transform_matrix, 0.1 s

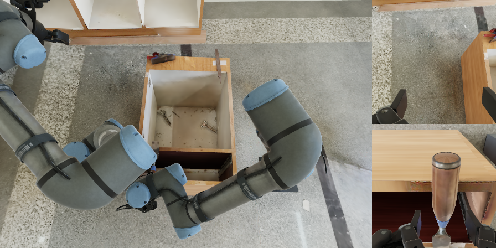R -37 152 56, 35 0 -94, 0 100 0, 57. L 377 495 423, 47 -1 -88, 1 -100 2, 88. Camera -214 10 1065, 40 0 -92, 2 -100 1
right matrix: -0.938 -0.002 0.346 -0.037 -0.003 1.000 -0.001 0.152 -0.346 -0.002 -0.938 0.056; gripper: 0.057
left matrix: 0.885 0.007 0.466 0.377 0.015 -1.000 -0.012 0.495 0.466 0.017 -0.884 0.423; gripper: 0.088

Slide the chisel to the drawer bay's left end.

right matrix: -0.939 -0.003 0.344 -0.052 -0.003 1.000 0.002 0.138 -0.344 0.001 -0.939 0.096; gripper: 0.056
